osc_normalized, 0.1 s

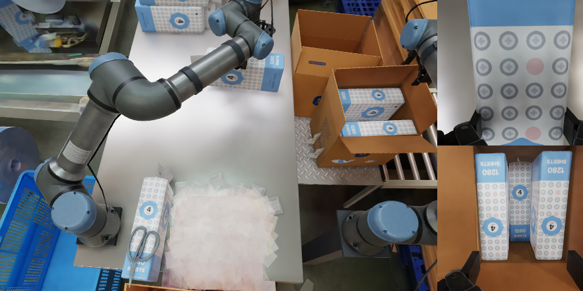R 505 -623 588, -1 1 -100, 100 5 -1, 88. L 647 -47 490, 0 0 -100, -99 11 0, 74. Camera -201 27 1415, 44 2 -90, 3 -100 -1

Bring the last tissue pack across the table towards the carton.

[0.000, 0.000, 0.000, 0.000, 0.000, 0.000, -1.00, 0.000, 0.002, -0.020, 0.000, 0.000, 0.000, 0.21]
